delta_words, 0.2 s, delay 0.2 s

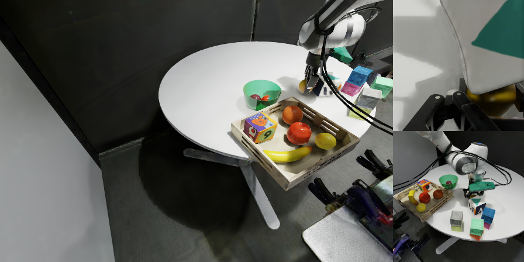R 460 532 765, 0 100 0, -27 0 -96, 57. Camera 554, -6 71 70, 100 8 0

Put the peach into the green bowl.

R left 15 up 63 near 8 cw 5 close 40
